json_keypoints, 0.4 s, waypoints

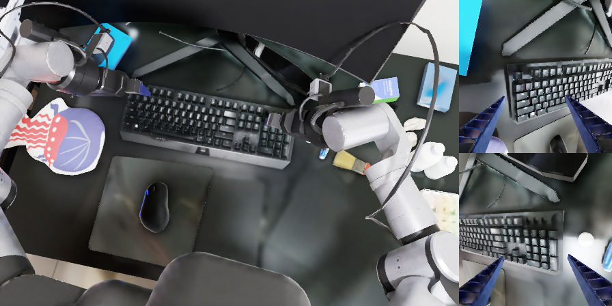R 492 -59 89, 23 43 -88, 7 -90 -42, 102. L 485 327 85, 28 -39 -88, 6 -90 42, 100. Camera 142 -13 1121, 24 6 -97, 26 -97 0
{"right": {"points": [464.6, -110.0, 193.7, 487.1, -3.5, 114.5, 496.1, -113.9, 62.8]}, "left": {"points": [450.7, 374.3, 189.5, 488.5, 273.2, 109.9, 481.2, 381.4, 59.1]}}

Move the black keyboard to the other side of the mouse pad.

{"right": {"points": [463.9, -109.4, 160.6, 484.7, -3.2, 80.0, 494.7, -115.2, 29.3]}, "left": {"points": [451.4, 372.0, 158.8, 489.7, 272.2, 77.2, 479.9, 382.3, 27.9]}}
